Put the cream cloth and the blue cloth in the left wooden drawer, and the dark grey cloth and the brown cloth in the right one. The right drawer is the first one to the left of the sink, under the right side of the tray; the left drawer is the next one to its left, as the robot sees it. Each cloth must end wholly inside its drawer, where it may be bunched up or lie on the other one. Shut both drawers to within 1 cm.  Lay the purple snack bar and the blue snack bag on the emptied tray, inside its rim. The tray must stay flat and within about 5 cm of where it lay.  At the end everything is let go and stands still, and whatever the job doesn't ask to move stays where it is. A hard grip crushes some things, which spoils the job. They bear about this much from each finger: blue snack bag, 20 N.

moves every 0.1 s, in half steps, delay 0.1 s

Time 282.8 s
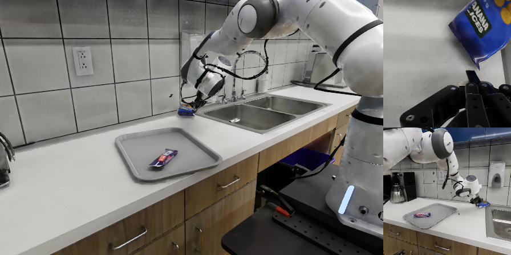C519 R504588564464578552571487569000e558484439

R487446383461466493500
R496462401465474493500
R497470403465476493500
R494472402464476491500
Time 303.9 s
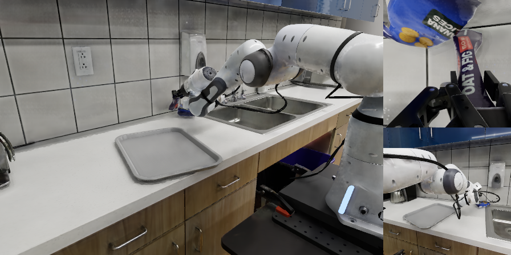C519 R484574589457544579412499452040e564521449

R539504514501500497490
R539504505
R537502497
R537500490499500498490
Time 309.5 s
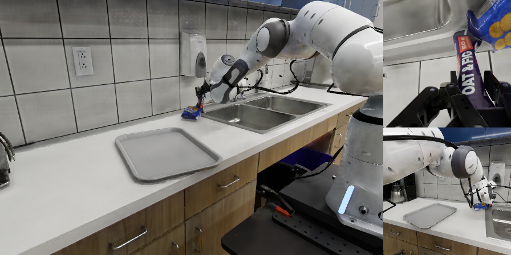C519 R517575596471561574407500464040e577502453

R499498485
R502498490
R504498494
R503500496
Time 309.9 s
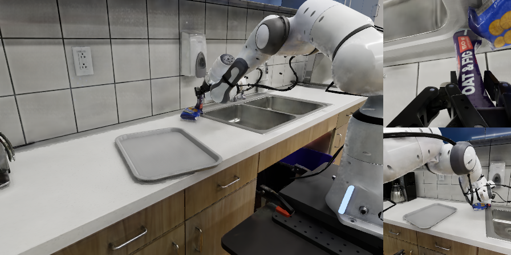C519 R516575594472561574407501464040e576499453

hold
hold
hold
hold
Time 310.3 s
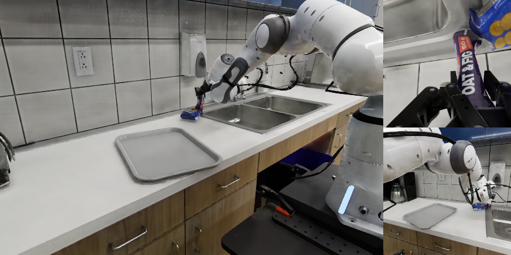C519 R517575593472562574407501464040e576498453

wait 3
R492500493498498501490
R483498489496496500490
R471498479495494498490
R462498470493490499490
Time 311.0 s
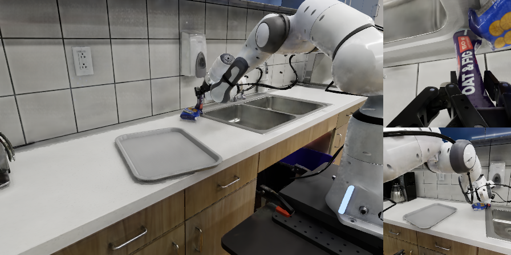C519 R516575592472562573407500463040e576498452

R459500465491488496490
R460500462490488494490
R467500458491488491490
R474500457491486491490
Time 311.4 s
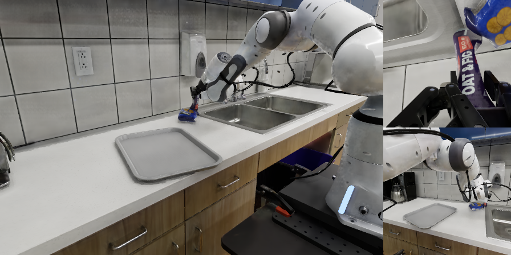C519 R509574588468564570408498460040e575495452

R485502467494490492490
R490502467492490493490
R492502468494490492490
R492502468494490492490
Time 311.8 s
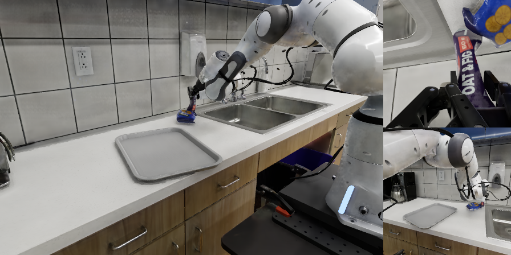C519 R506574583467565568410498457040e575492451

R496500475494492492490
R496498479495492494490
R496498479495492494490
R496500479495492494490
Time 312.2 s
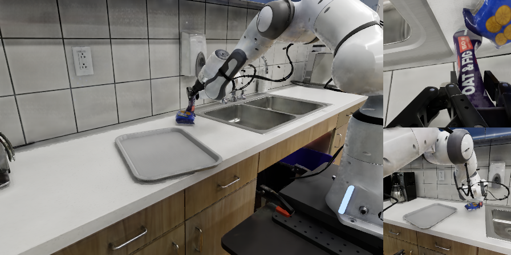C519 R504574580466567566411499455040e575489450

R496500479495490494490
R495500478496490493490
R498500483496492493490
R499498489496494493490
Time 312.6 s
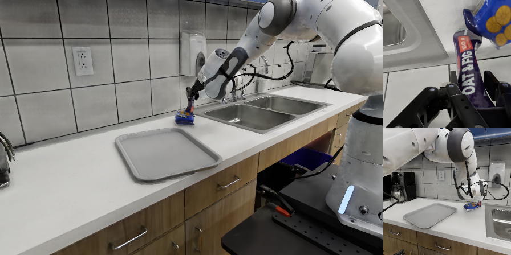C519 R503574577465568564412498453040e576487449

R500498496497494495490
R501498497497494495490
R502498499497496495490
R503500501499496494490
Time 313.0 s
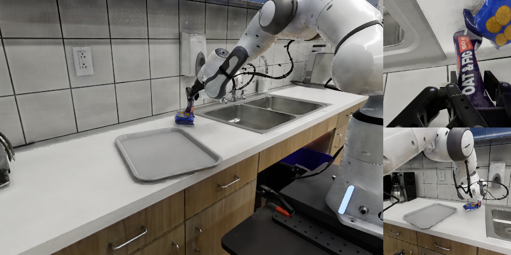C519 R503574576465569563412498452040e577486449

R503498501
hold
hold
hold
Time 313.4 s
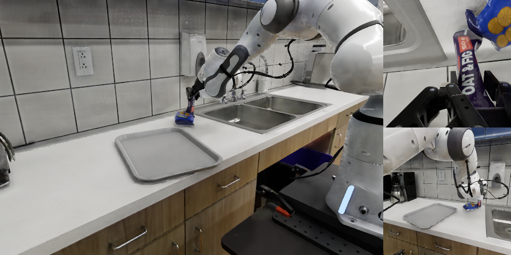C519 R503574576465570563413500451040e577486449

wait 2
R497482504
R496464506498498501490
R496432509
R494408510497498499490
